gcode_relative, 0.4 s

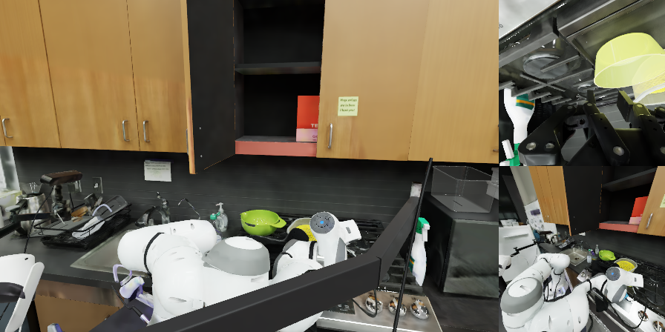R 502 -367 318, 76 -5 -65, 19 97 16, 36. Camera -487 -521 861, 85 48 -22, 49 -87 0

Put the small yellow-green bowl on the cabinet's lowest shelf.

G91 G1 X19.5 Y-0.3 Z-36.1 A-0.1 B0.1 C-0.3 S35.9
